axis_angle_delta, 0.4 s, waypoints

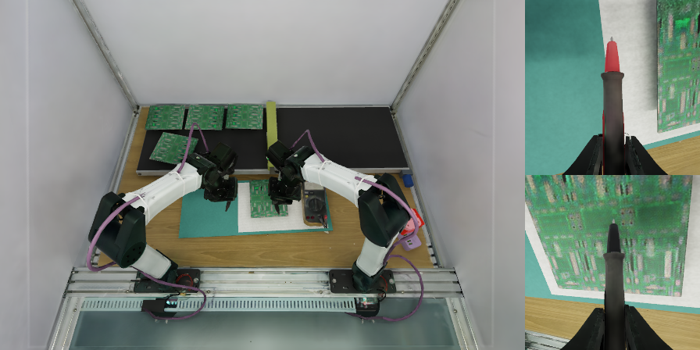R 237 -39 97, -6 27 -96, -7 -96 -26, 12. L 250 116 102, 12 -24 -96, -3 -97 24, 12. Camera -164 7 950, 51 0 -86, 0 -100 0

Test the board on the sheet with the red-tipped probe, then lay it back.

right position: 1.9 4.8 1.7; rotation: -0.14 -0.98 0.12 14.6; gripper: 0.0
left position: 1.7 5.6 1.0; rotation: 0.25 -0.90 -0.35 15.9; gripper: 0.0
